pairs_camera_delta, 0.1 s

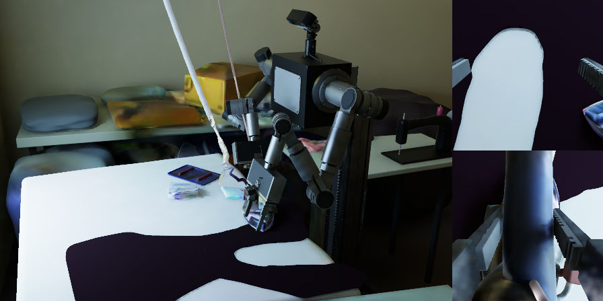R 121 138 1784, 10 99 -13, -97 7 -22, 36. L 83 214 1557, -28 93 24, -32 -33 89, 92. Camera 850, 0 -94 -34

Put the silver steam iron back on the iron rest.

R: position x=+0 y=+0 z=+0 rotation rx=+0.0 ry=+0.1 rz=+0.1 grip=-36 | L: position x=+0 y=+0 z=+0 rotation rx=-0.1 ry=+0.0 rz=+0.0
